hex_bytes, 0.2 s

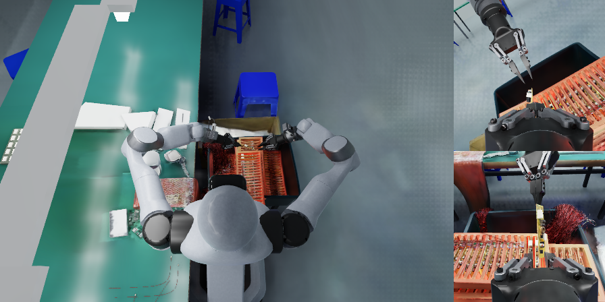R 198 1271 675, -74 67 -1, -2 0 100, 20. L 95 1249 675, 84 54 1, -23 38 -89, 1. Camera 1265, 1 89 46, 100 -1 0

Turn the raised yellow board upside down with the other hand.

809805800800800800C587F480A7FF7FB7EB313FFF
